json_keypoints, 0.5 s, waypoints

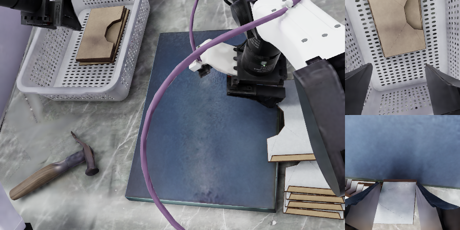R 363 -121 64, -3 31 -95, 100 8 0, 51. L 513 330 147, 49 -19 -85, -22 -97 9, 76. Camera -19 -189 717, 43 33 -84, 13 -95 -30
{"right": {"points": [366.2, -158.4, 178.5, 327.5, -123.8, 64.6, 398.1, -118.4, 64.3]}, "left": {"points": [454.9, 352.4, 249.4, 502.4, 283.2, 151.1, 523.9, 376.2, 142.8]}}

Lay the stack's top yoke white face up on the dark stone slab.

{"right": {"points": [375.6, -61.1, 196.7, 355.1, -27.8, 82.3, 384.3, -23.9, 82.0]}, "left": {"points": [342.7, 368.6, 264.7, 371.9, 285.6, 170.3, 415.5, 369.7, 158.1]}}
